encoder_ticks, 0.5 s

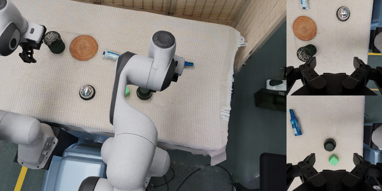R joints -1 -40 -1 -153 0 112 45, 328 -260 314, -3 1 -100, -100 3 3, 85. L joints 1 -40 1 -153 0 112 46, 332 261 320, -1 -1 -100, -100 -2 1, 85. Camera -52 -291 1353, 28 6 -96, 23 -97 0
2038,1598,2037,305,2049,3321,2559,85,2060,1596,2059,312,2048,3326,2567,85

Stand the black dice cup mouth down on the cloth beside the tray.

2069,1703,2058,214,2058,3528,2559,85,2060,1596,2059,312,2048,3326,2567,85
